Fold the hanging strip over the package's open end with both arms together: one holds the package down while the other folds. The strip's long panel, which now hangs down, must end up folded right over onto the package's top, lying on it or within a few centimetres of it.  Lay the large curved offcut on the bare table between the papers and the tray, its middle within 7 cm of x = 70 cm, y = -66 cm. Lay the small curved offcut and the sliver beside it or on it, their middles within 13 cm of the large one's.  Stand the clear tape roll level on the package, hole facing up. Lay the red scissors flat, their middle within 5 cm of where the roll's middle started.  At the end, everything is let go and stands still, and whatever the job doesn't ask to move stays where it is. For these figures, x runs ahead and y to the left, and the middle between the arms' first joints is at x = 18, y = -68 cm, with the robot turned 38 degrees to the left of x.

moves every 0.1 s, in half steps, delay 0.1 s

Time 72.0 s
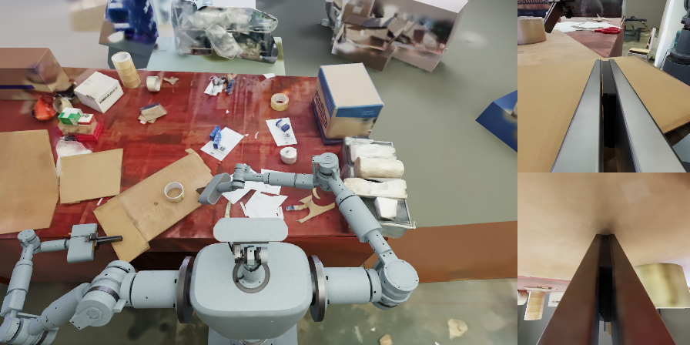C555 R428789421435569533455500411000e562708385 L355785361597517520520500402000e315743271

L497518504
R500490500500502500540 L492500501500500500540
R500478500500500500540 L488482499500500500540
R500474500502500500536 L486476498500500500536
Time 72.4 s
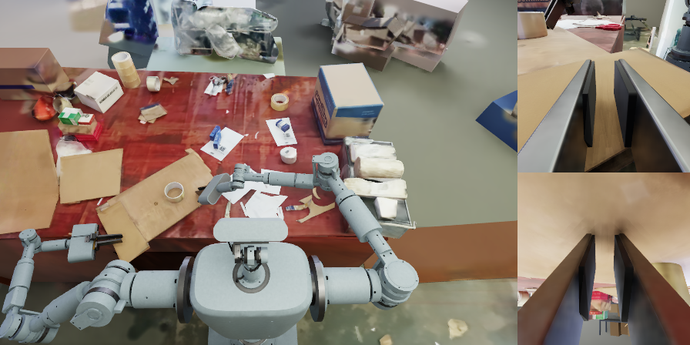C555 R428789421436570532455500411025e562708385 L354786362597517520520501402024e315744274

R500474502500500500515 L485476496500500500515
R498474502 L485478496
R498474500 L486478498
R500472500 L486478498
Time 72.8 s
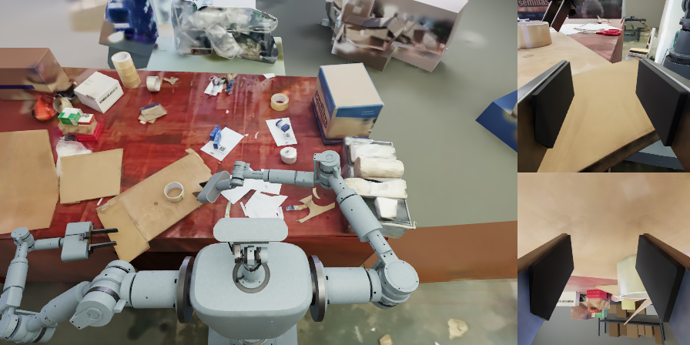C555 R428784421436570532455500411050e562704385 L350780361597517520520501402050e314742273

R500478502 L490484497
R500490502 L496492498
hold
hold
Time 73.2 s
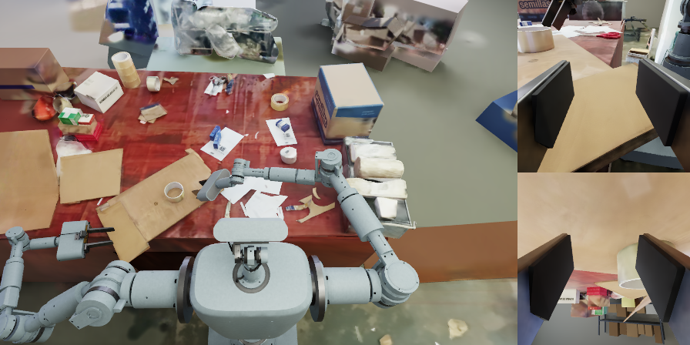C555 R428781421436570532455500411050e562703385 L349778361597517520520501402050e313740273

hold
hold
hold
hold
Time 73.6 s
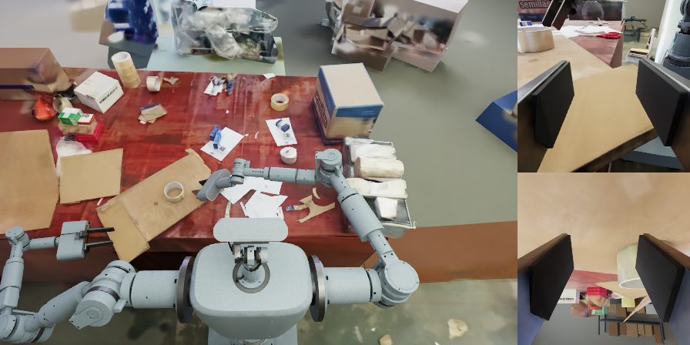C555 R428781421436570532455500411050e562703385 L349778361597517520520501402050e313740273

hold
hold
hold
hold
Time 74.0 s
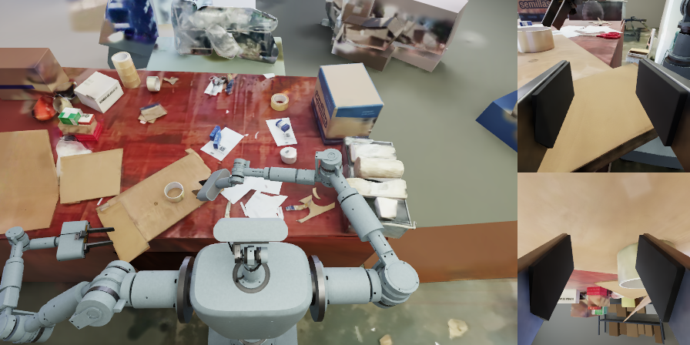C555 R428781421436570532455500411050e562703385 L349778361597517520520501402050e313740273

hold
hold
hold
hold
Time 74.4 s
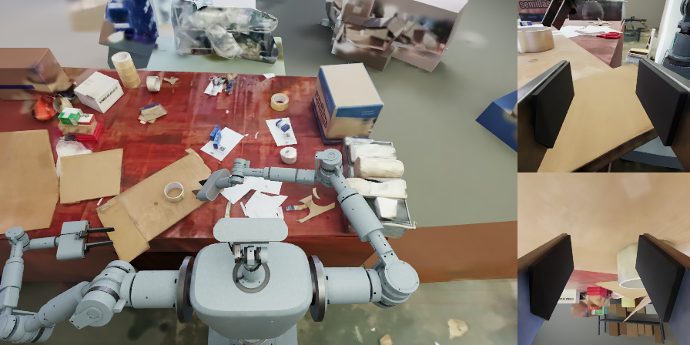C555 R428781421436570532455500411050e562703385 L349778361597517520520501402050e313740273

done
